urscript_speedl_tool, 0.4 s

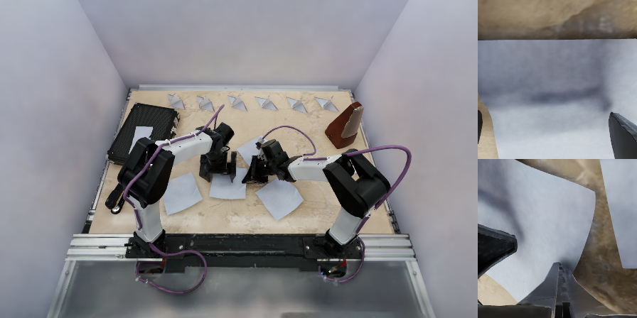R 27 840 360, -66 72 22, 75 66 5, 0. L -72 839 367, 10 99 1, 99 -10 -4, 86. Camera 856, 0 88 48, 100 0 0

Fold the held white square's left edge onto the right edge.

speedl(in_tool([0.000, 0.001, -0.001, 0.00, 0.00, 0.00]), a=5) # right
rq_move(255) # right
speedl(in_tool([0.001, 0.034, -0.002, -0.13, 0.01, 0.03]), a=5) # left
rq_move(0) # left
